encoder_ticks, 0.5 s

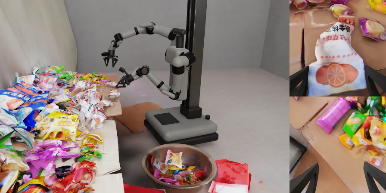R joints -108 48 -113 -63 68 34 -54, 461 -366 108, 19 17 -97, 65 -76 0, 67. L joints 13 -8 -44 -136 -19 74 2, 462 -78 20, 78 -36 -51, -42 -91 0, 79. Camera 901 1768 613, -31 -88 -34, -94 33 0
819,2591,766,1332,2827,2436,1433,67,2198,1963,1552,500,1829,2892,2074,79

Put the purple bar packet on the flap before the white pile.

819,2591,766,1332,2827,2436,1433,67,2207,1957,1546,501,1798,2893,2047,90
